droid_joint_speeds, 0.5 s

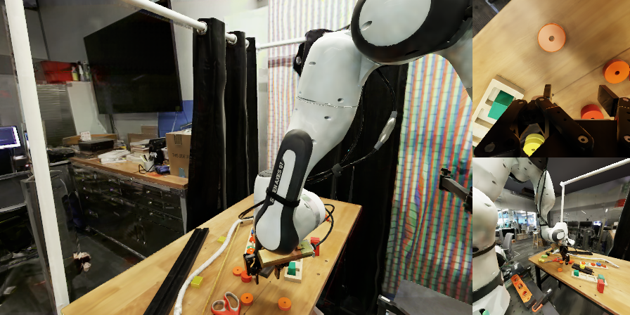R joints 18 27 -11 -141 8 173 28, 491 32 53, 9 -5 -99, 46 89 0, 58. Camera 108 480 561, 72 -65 -22, -68 -73 -5

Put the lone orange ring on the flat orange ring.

[-0.19, 0.02, 0.17, -0.09, 0.04, 0.03, -0.14, 0.29]
